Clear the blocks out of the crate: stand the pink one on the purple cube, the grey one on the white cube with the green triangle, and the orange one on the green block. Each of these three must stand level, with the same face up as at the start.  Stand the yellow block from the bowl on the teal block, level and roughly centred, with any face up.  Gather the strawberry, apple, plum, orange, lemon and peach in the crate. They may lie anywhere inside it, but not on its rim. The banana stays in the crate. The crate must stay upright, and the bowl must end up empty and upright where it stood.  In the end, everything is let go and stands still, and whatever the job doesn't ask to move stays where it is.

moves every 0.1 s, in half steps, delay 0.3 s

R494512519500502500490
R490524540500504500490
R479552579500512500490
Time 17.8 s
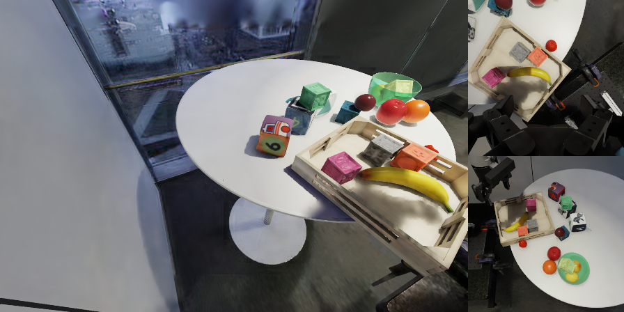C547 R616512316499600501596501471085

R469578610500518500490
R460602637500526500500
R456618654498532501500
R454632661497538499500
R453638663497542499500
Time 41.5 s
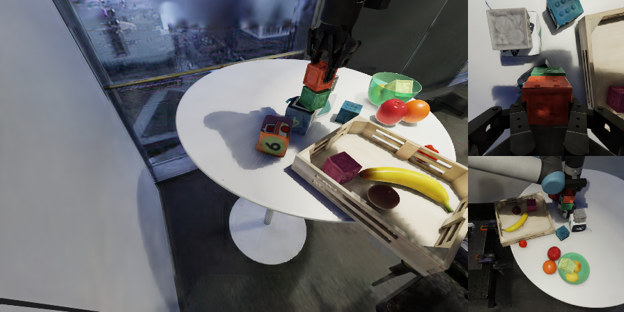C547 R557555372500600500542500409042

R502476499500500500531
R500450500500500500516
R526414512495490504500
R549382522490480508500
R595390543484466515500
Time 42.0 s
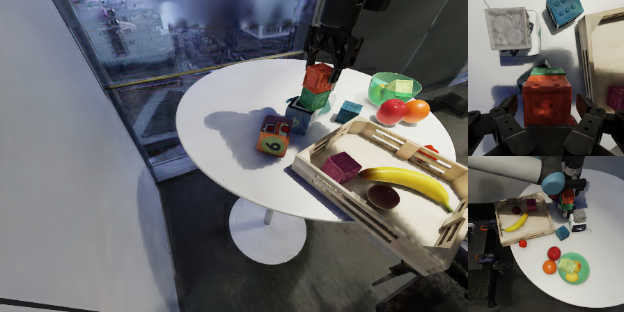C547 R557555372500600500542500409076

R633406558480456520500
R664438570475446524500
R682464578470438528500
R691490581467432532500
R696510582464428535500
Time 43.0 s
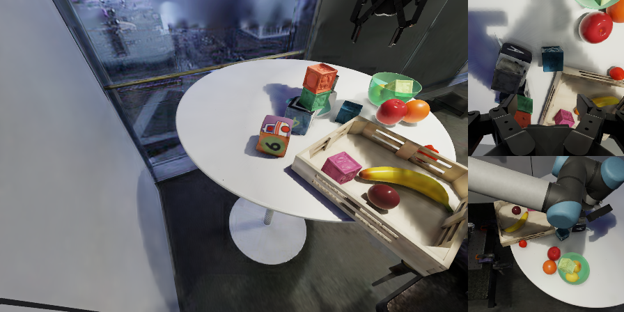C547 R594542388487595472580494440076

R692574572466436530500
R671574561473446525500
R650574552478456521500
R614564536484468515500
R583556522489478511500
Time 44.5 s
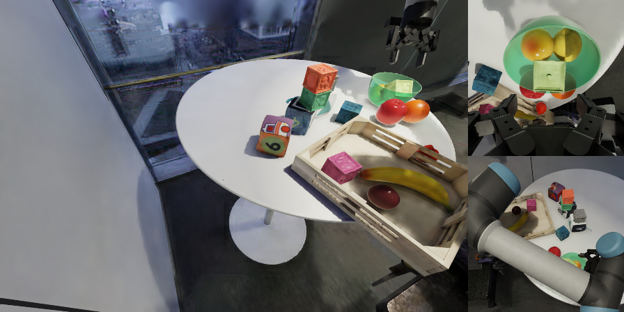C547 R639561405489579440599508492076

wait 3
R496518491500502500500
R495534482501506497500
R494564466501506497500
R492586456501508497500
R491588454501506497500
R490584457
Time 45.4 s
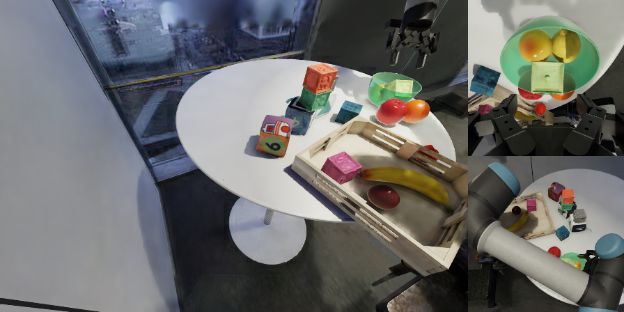C547 R640563404488579439599507491076

R491568465
R493552471
R495534481500502500490
R495518487500500500490
R497506493503500501480
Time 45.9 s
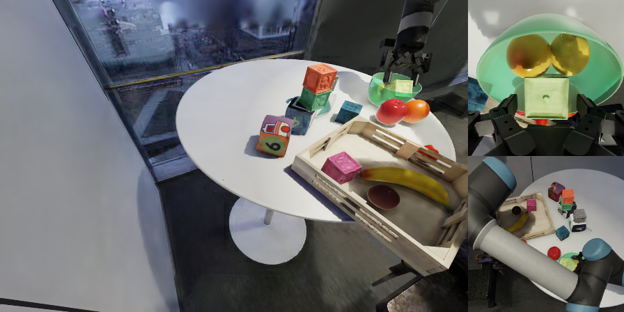C547 R639576398488579440599506488076

R497500497503500501480
R497494499503500501460
R497492499502500499460
R498488501500500500460
R498488501500500500460
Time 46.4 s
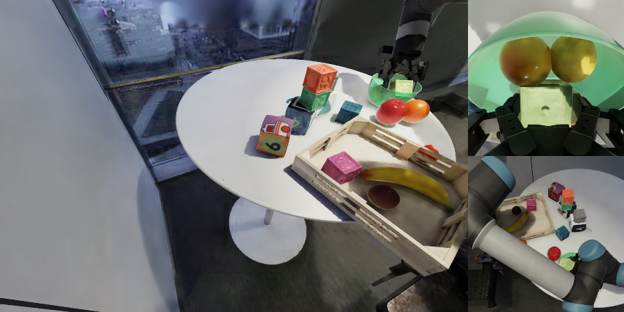C547 R638580396488579440599506488063

R503466507500500500460
R507446519500500500460
R513404534503498501460
R518368547505494502490
R497344537519478506490
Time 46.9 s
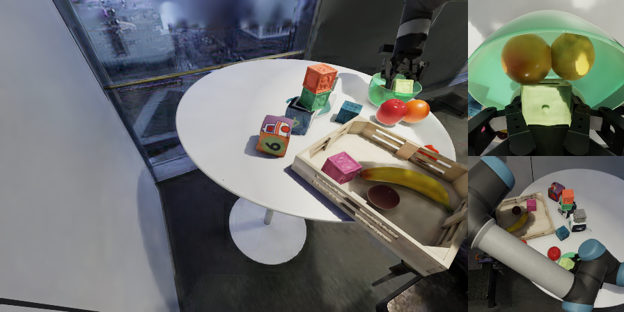C547 R638579396488579440599506488050

R473332525532460511490
R431368494546444515490
R394404468556430517490
R371452447561422520490
R359490434565418520490
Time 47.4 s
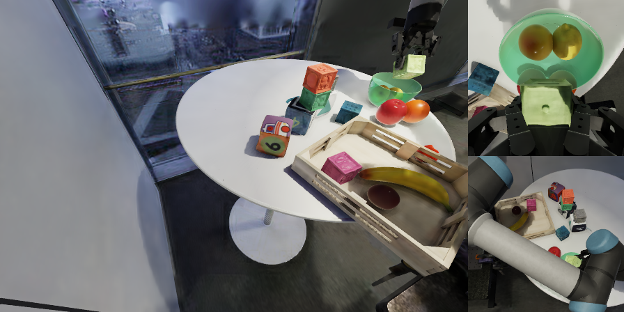C547 R639560401490582444599509496050

R356522426566416522490
R357542422566416522490
R355560418566416522490
R354574414566416522490
R367576420558428518490
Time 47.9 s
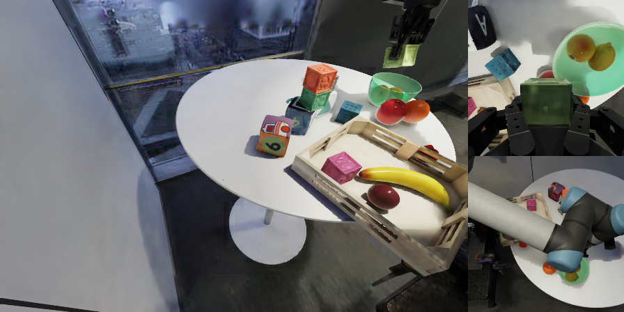C547 R621553394497595470592514538050

R380576428549438516490
R410564442537454512490
R432554457525468510490
R457538471515480505490
R472524483510488503490
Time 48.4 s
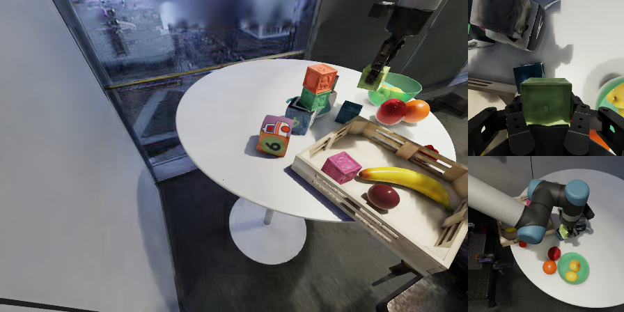C547 R601564383493600500568505573050

R483512489505494502490
R490506495
R492502497
R495500498
R495500498
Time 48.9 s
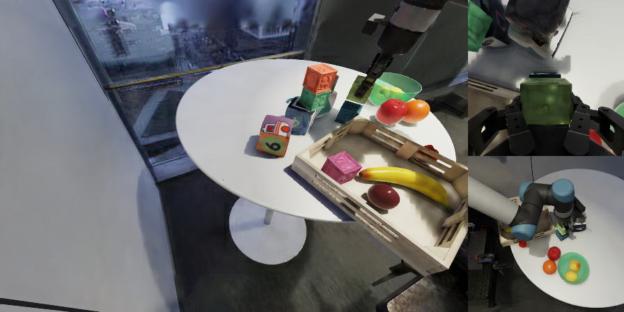C547 R595569379489599508560500580050

R497498499
hold
hold
hold
hold
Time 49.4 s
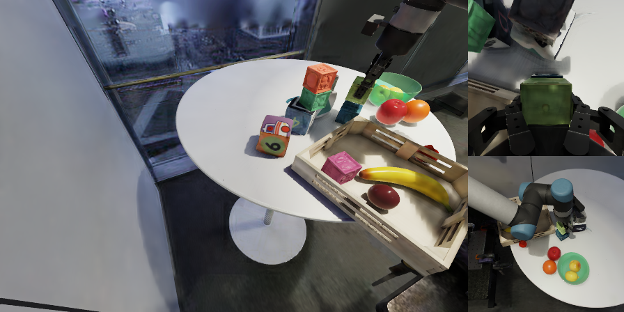C547 R594570379489599508559500580050

R500516500
R501532502
R501540502
R502544499
R502536499
R502528499
R502518499499500498526
R502512499499500498526
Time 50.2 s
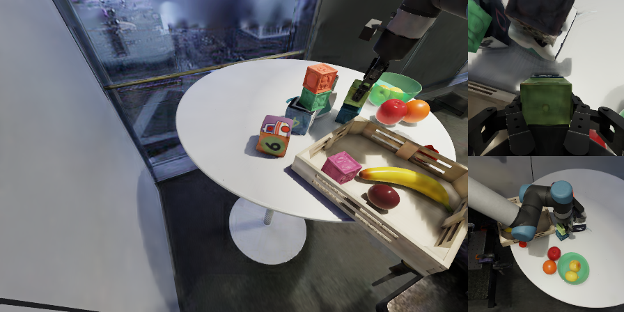C547 R594573379489599508559500580050

R502506499499500498526
R502504499498500501526
R502478499498500501524
R503452497498500501509
R526412507502498506489
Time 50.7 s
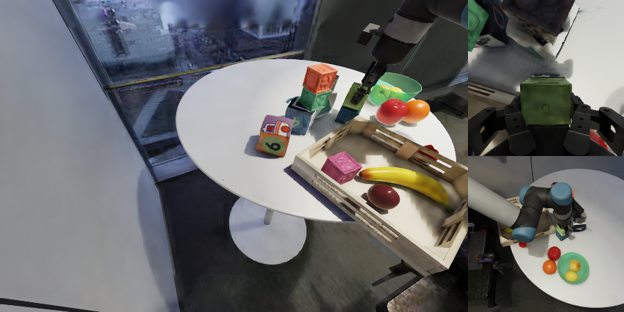C547 R594575379489599509559500581059

R548376518507496512489
R593386542512492521489
R633406563517490528490
R663450579519488533500
R682486589522486536500
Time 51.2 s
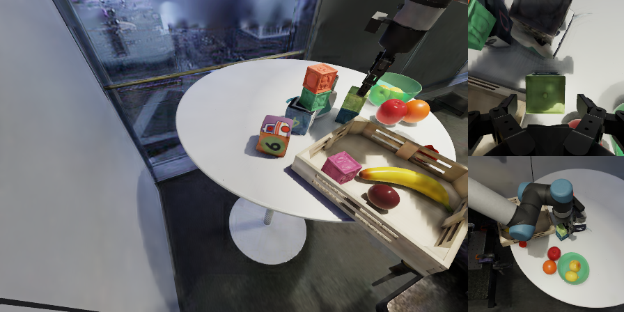C547 R596566379487599508558501581072

R688520595523486538500
R691544596523486538500
R674556586518488532500
R655560576516492526500
R621552559512494519500
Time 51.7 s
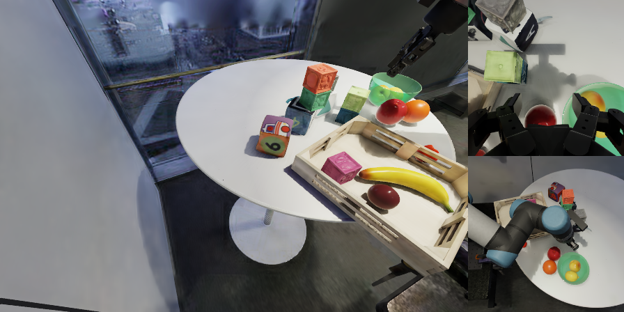C547 R618559390470594516552502585065

R592546546509496514500
R561532530505498509500
R538520520
R522512513
R514506508
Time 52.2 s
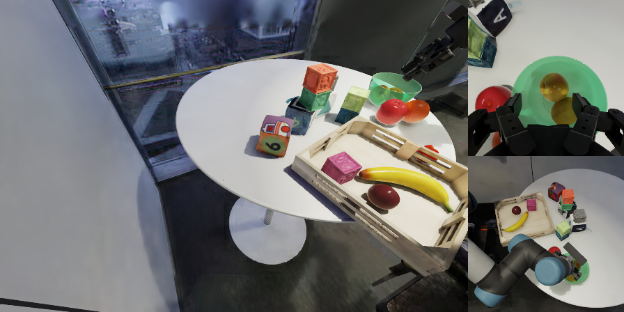C547 R639567401457588521548502588065

R510504505
R508502503
R505500502
hold
hold
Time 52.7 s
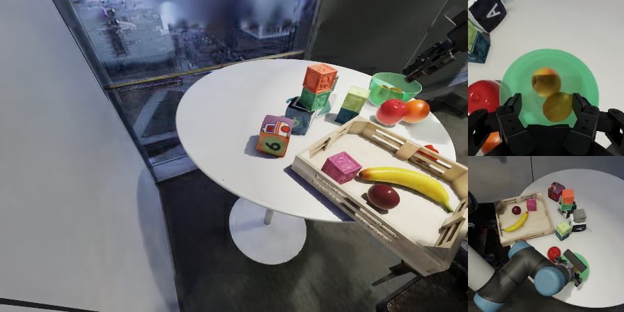C547 R642569402455587522547502588065

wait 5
R488516502502492499500
R478534509504484499500
R461564515506478498500
R448590522506474498500
R447594523504480499500
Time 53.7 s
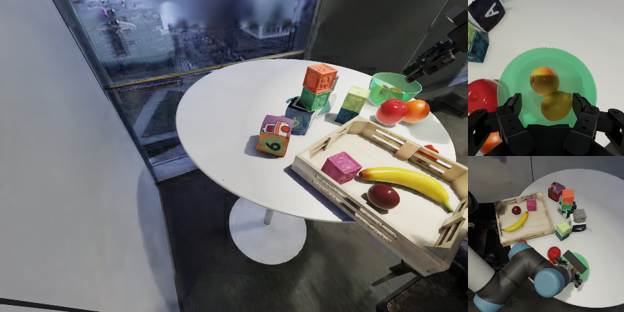C547 R643570403455587522547502588065

R448592522504486499500
R457576516502492499500
R464560514
R476542509
R483528506
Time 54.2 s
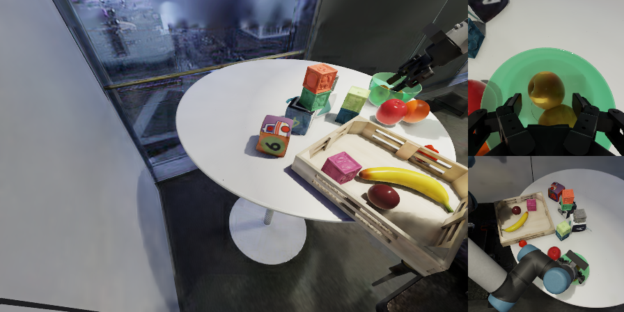C547 R637581405454587519538500592065

R491516504500498500494
R494508502500498500494
R496504501500498500460
R496500501500500500460
R498496501500500500460
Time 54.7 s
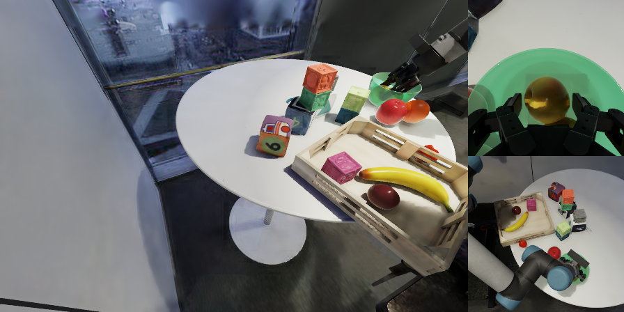C547 R633587407454587519537499593065

R498494501500500500460
R499466498500500500460
R500440496500500500460
R503390490499500498460
R504348488
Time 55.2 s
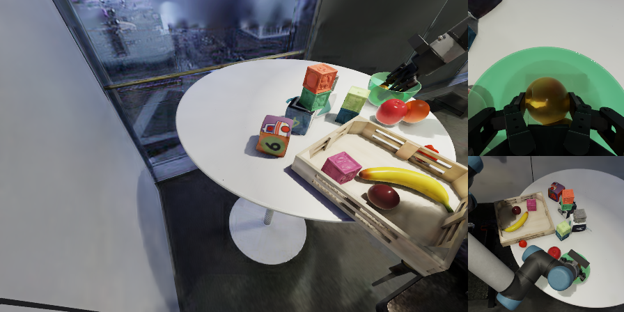C547 R633587407454587519537499593053

R484338453495506493490
R460342419494512489490
R432380378487522483490
R407420347483528479490
R393460327479534474490
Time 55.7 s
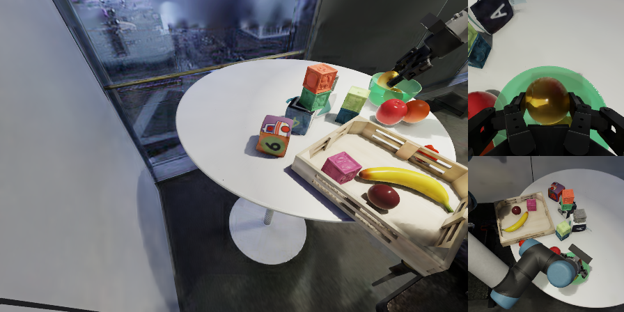C547 R633572405455587518537500593052

R385490317478538470490
R383512311476540466490
R381526312476542464490
R381538312476542464490
R381546312476542464490
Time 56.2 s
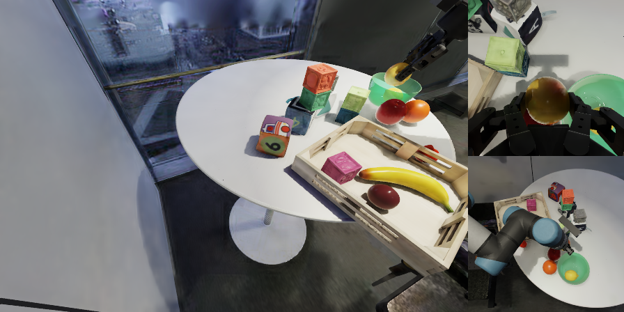C547 R619561383467593515550503586052

R384554313476540466490
R384560313479538467490
R395560332481532473490
R409558351485526478490
R431552385489518483490
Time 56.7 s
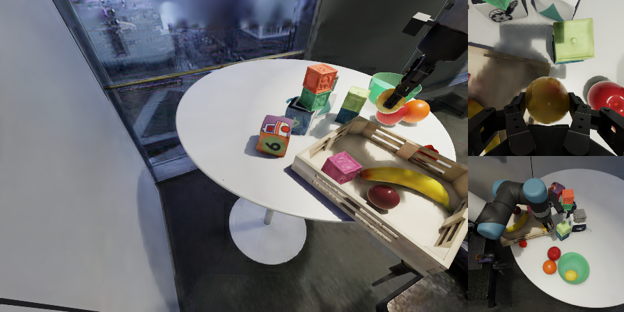C547 R601567356487599507568503573052

R449544412493512488490
R468532444495508493490
R483522466497504497490
R493512481
R498508490
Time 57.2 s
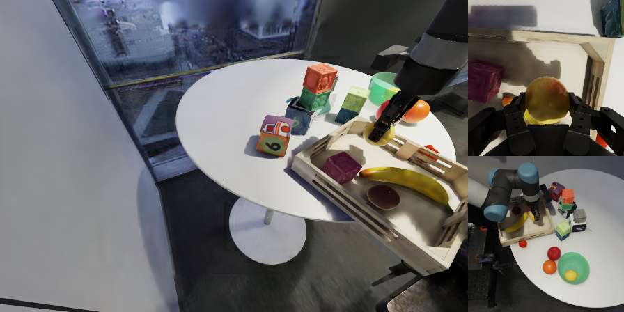C547 R588575336499600501577500564052

R500504494
R500504496
R500502496
hold
hold
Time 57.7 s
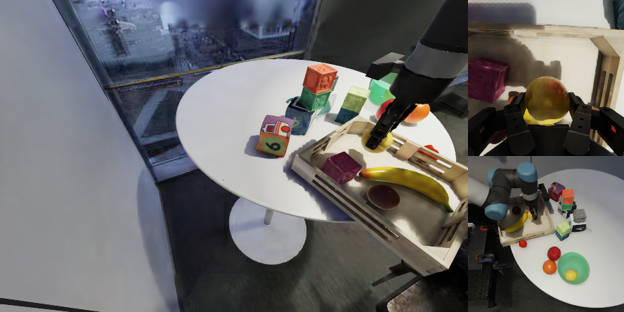C547 R586577333500600500578500563052

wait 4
R499518503
R501536502
R501550502
R500556500
R500552500
